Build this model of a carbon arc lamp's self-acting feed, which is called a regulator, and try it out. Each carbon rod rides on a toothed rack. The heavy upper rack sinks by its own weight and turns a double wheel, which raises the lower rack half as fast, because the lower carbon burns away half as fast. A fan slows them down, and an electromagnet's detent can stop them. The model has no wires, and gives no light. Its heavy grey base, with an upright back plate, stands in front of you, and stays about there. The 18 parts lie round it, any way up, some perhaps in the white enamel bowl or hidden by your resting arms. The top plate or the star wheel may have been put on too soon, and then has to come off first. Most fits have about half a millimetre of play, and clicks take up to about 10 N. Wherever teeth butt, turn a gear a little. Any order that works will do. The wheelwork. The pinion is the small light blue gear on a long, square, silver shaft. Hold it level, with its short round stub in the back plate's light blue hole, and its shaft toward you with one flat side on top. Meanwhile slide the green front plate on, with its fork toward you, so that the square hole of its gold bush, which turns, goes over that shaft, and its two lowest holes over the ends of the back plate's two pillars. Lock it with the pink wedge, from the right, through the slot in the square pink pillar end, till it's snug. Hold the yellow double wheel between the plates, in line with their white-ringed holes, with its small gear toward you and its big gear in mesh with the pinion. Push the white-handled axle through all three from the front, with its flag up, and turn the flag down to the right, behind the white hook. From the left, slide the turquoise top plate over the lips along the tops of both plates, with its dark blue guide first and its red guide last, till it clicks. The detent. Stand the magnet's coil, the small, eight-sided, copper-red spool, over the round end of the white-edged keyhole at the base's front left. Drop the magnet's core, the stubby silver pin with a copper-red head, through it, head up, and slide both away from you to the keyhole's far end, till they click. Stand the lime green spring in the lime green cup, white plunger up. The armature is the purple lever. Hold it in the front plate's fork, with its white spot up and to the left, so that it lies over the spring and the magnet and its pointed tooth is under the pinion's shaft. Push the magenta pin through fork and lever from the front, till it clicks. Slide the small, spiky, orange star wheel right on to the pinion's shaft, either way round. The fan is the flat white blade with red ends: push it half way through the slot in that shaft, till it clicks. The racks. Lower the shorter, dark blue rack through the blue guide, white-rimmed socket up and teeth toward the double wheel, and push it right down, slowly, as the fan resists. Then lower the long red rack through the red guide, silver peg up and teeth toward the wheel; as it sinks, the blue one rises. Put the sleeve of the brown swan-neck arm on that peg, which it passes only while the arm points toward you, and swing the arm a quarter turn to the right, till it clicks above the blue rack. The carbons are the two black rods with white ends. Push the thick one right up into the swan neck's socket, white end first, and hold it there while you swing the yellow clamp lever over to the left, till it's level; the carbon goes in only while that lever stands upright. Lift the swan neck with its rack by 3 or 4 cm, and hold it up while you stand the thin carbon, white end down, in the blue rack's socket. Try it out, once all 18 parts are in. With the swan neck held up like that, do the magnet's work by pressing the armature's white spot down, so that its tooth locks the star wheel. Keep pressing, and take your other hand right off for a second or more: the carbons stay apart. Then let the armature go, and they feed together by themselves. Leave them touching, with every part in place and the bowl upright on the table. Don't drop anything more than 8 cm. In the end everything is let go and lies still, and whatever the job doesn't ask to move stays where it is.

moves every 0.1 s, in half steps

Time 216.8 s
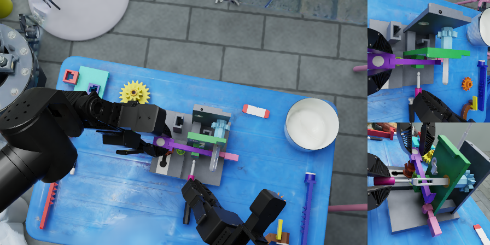C578 R503758273456558568570570486013e579679176 L491754294556582489480500402024e406676236

R501500512
R504500514
R502500514
R502498514
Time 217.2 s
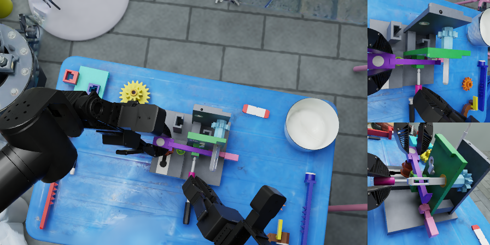C578 R503758274456558568570570486013e579680177 L491755294556582489480500402024e406676236

R502498514
R501498512
R501498512
R501498512
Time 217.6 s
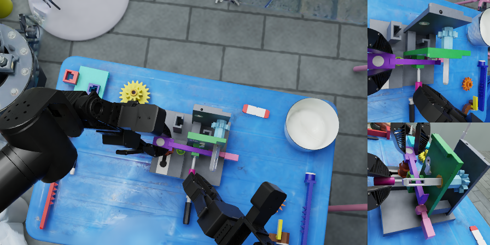C578 R504758276455558568570570486013e579680178 L491755294556582489480500402024e406676236

R504500516
R504500520
R504498520
R504498520
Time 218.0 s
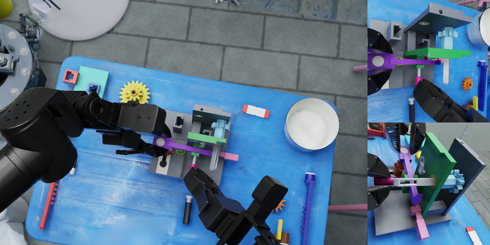C578 R504758279455558568570570486013e579681179 L491755294556582489480500402024e406676236

R502500520
R504500520
R504498516
R502498514
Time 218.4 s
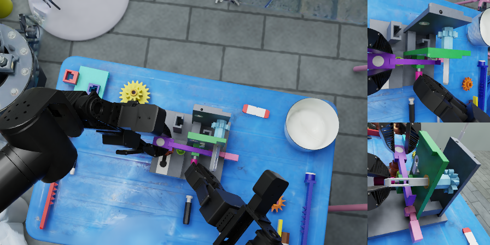C578 R505758281455558568570570486013e579681181 L491755294556582489480500402024e406676236

R502498514
R504498514
R504498514
R506498513
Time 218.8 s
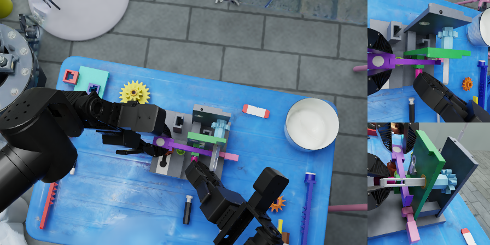C578 R505758282455558568570570486013e579682182 L491755294556582489480500402024e406676236

R506496513
R503496510
R503498510
R503498510
R503496510
R503496510
R503498510
R503498510
R505496509
R502498504 L500500500500500502514
R500500500500500500490 L500500500500500502514
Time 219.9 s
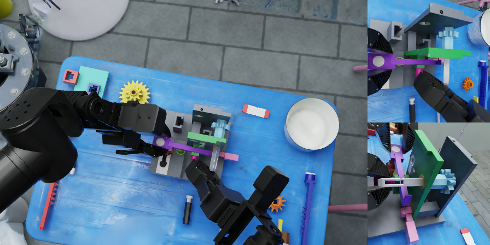C578 R505758282455558568569570485013e580682182 L491755294555582489480500402028e405676236

R500500500500500500514 L490482501500500500512
R500500500500500500514 L482464504500500500505
R509490489500500500511 L461462527499484508500
R516480478500500500505 L451464544496470517500
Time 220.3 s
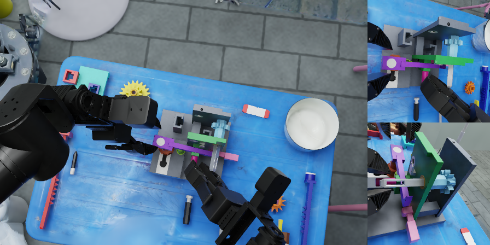C578 R506757281455558567569571485024e582680181 L484750297552585491488497401036e404675236

R529472452493498493500 L453490562493452525540
R535464436488496485500 L460514575493440529540
R528476428476490471510 L468524574495436527540
R520494427463486460510 L463528577497432527530
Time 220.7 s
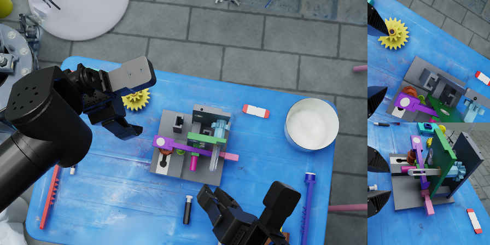C578 R513754266464576554582554479030e590675177 L474754311533594507533495406080e412677240

R512492434461484460507 L472542570501440522519
R511492440464482464500 L485552560502452516510
R513494440462480464500 L494552533499474508500
R515498440458480465500 L502542514498490502500
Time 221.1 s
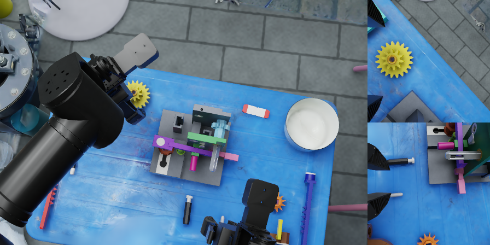C578 R517754250484596522596520479034e589678184 L471763321521597515558500418095e426681244

R512496462458480469500 L501522506
R516502480458480471500e459540579 L502506502
R511522527478490482500e473528582 Le493494507
R505544560495496495500 Le491494507
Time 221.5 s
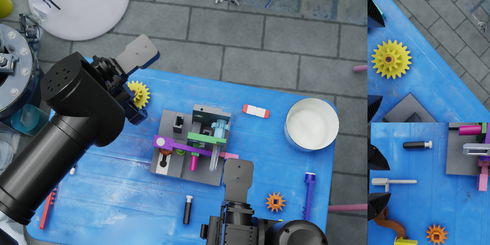C578 R520755247499600498599501488034e583684196 L472766321521597514558499419095e428681244

R504546538 L496496504
R500538514 L500496502
R498522498 L504498500
R498506502
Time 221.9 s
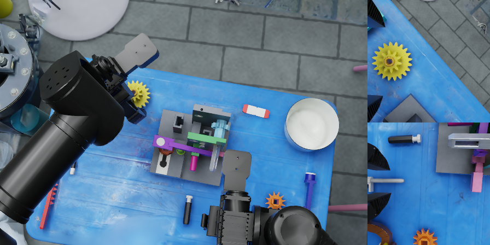C578 R521763251500600498599500488034e582685201 L471765322520597515558500419095e427680245

R498500502
R498502502
hold
hold
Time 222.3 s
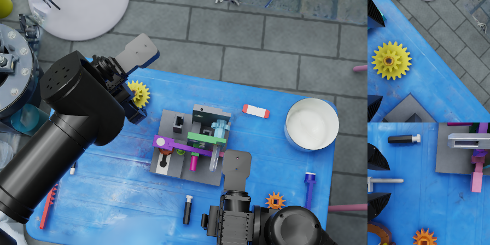C578 R521763251500600498599500488034e582685201 L472765322521597515558500419095e427680245

hold
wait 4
R500514500500502500500
R500526500502504500500
R500520496
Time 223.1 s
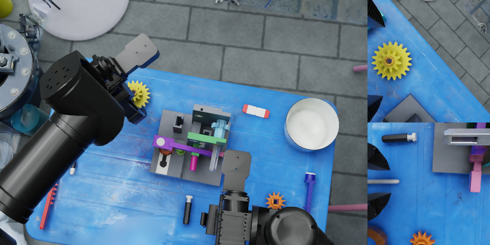C578 R520766252500600499599500487034e581685201 L472765322521597515558500419095e427680245

R499518494
R499520494
R502520496
R500514498
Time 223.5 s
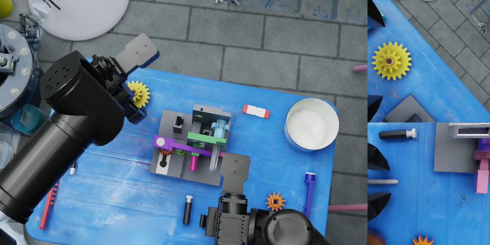C578 R520769251500600499599500487034e581686201 L472765322521597515558500419095e427680245

R500512500
R500514500
R500514500
R502510498
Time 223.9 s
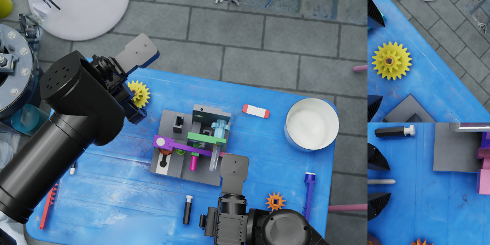C578 R520772251500600499599500487034e580686202 L472765322521597515558500419095e427680245

R500504500502500500466
R500502500502500500466
R500502498500500500476e507498507
R502502496498500500494e507498507
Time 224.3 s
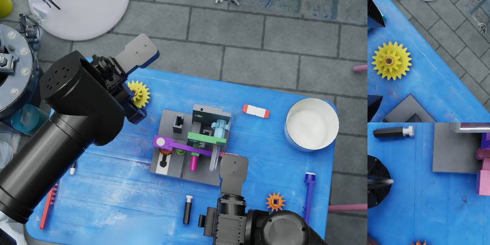C578 R520772252500600500599500486008e581686202 L472765322521597515558500419095e427680245

R504500498500500498494
R504500500500500498494
hold
hold
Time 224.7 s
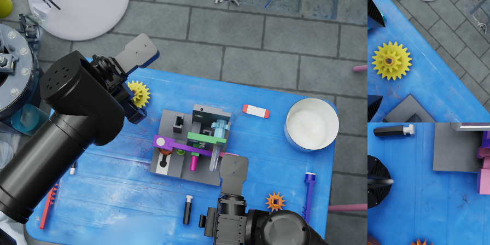C578 R520772251500600499599500486008e581686202 L472765322521597515558500419095e427680245

hold
hold
L504514504
L507526507502502498500
L506520503
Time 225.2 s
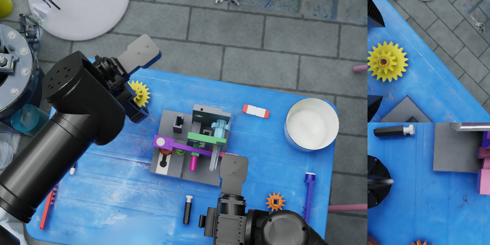C578 R520772251500600499599500486008e581686202 L472768323521596515558500418095e428681245

L502518502
L506520501
L506518501
L504514502
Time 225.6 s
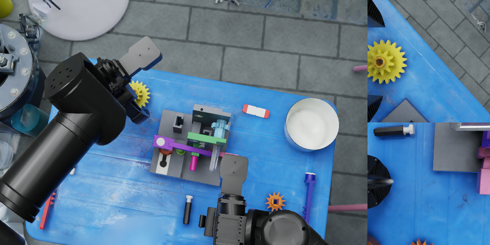C578 R520772252500600499599500486008e581686202 L473771323521597515558500418095e430681245

L504512504
L504514504e499494512
L504514504e497492512
L498508502
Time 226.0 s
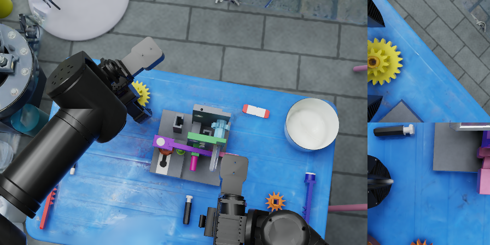C578 R520772252500600499599500486008e581686202 L474774324522596515558500418095e431680247

L498506500500500500460
L500506500500500500460
L500504498500500500460
L502502500500500500460
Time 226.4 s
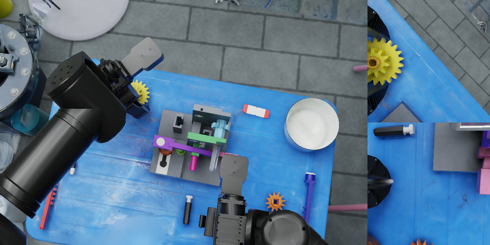C578 R520772252500600499599500486008e581686202 L474774324521596516558500418069e431680247

L502502500500500500460
L502502498500500500460
L502502498500500500460
hold
